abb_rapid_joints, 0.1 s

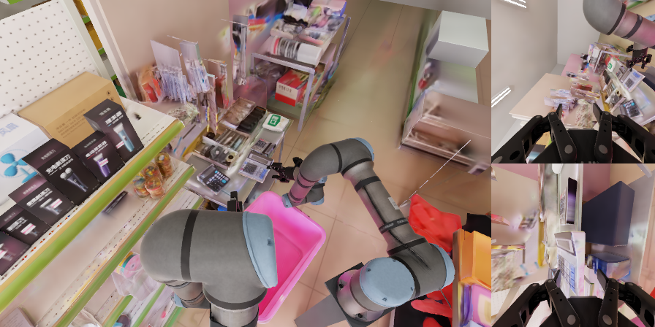R joints -98 -175 -85 42 129 62, 714 -371 26, 70 53 -48, -36 -31 -88, 77. L joints -119 -126 -145 93 96 79, 393 -34 481, 92 -39 2, -6 -18 -98, 68. Camera 16 107 1186, 56 -26 -79, -42 -91 0
T_ROB_R: MoveAbsJ [-98.3,-175.1,-85.3,42.4,128.6,61.9], vmax, fine, tool0;
T_ROB_R: g_MoveTo 76.9;
T_ROB_L: MoveAbsJ [-118.6,-126.0,-145.5,92.6,95.7,79.0], vmax, fine, tool0;
T_ROB_L: g_MoveTo 67.6;

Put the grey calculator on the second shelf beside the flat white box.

T_ROB_R: MoveAbsJ [-97.9,-175.4,-84.6,42.1,128.2,62.3], vmax, fine, tool0;
T_ROB_R: g_MoveTo 76.2;
T_ROB_L: MoveAbsJ [-118.5,-126.1,-145.5,92.6,95.6,79.0], vmax, fine, tool0;
T_ROB_L: g_MoveTo 67.2;
